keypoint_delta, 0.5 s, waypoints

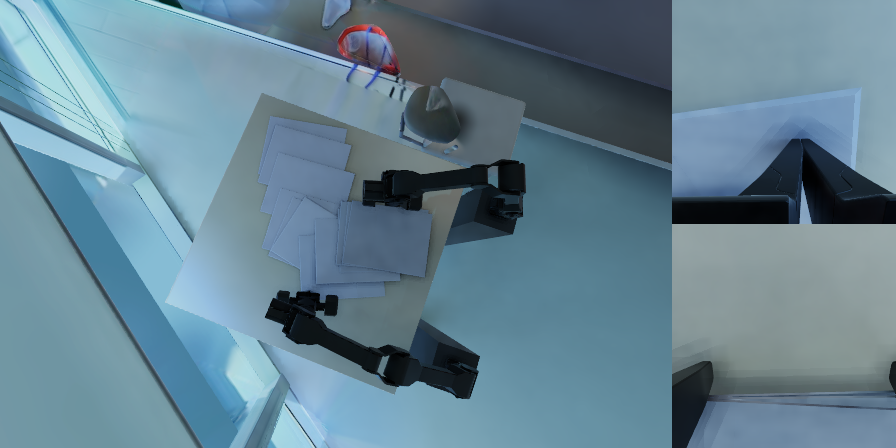R 180 1058 207, 0 100 1, 100 0 -10, 86. L -85 1054 -93, 1 94 34, -100 -2 9, 0. Camera 1070, 0 99 13, 100 0 0

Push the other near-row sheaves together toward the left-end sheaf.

R500501497500499500499500498 L500503502503498505503498505
